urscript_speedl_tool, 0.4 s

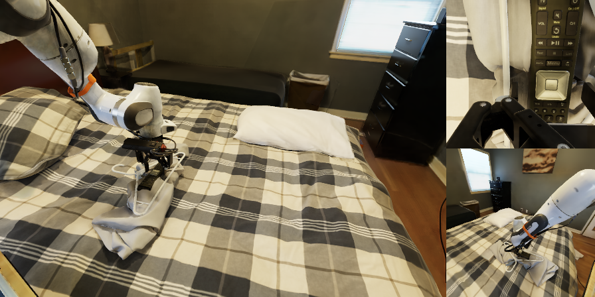R -245 574 721, -1 100 -7, -98 0 20, 70. Camera 660, 2 53 85, 100 -4 0

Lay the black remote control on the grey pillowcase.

speedl(in_tool([0.013, 0.000, -0.183, -0.01, 0.00, 0.00]), a=5)
rq_move(0)
